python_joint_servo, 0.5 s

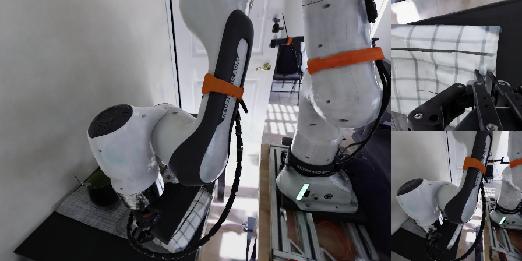R joints 3 16 33 -140 -23 147 68, 360 285 80, -4 -8 -100, 20 98 -9, 10. Camera 175 506 552, 28 -79 -54, -95 -30 -4
arm.servo_j([0.060, 0.286, 0.581, -2.443, -0.409, 2.560, 1.185])
arm.gripper.move(0.010)

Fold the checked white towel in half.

arm.servo_j([0.038, 0.248, 0.599, -2.462, -0.386, 2.596, 1.145])
arm.gripper.move(0.000)
